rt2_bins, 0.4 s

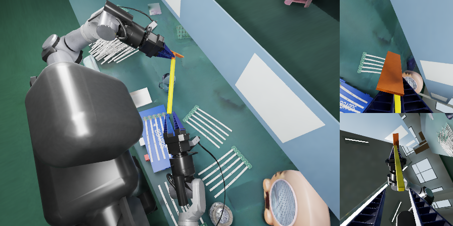R 270 49 358, 30 92 23, -45 35 -82, 49. L 403 286 396, 73 -38 -56, 41 -40 82, 12. Camera 142 -192 969, 19 37 -91, 89 -46 0

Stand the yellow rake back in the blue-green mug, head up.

0 106 110 103 99 142 134 132 137 135 134 140 108 88 255
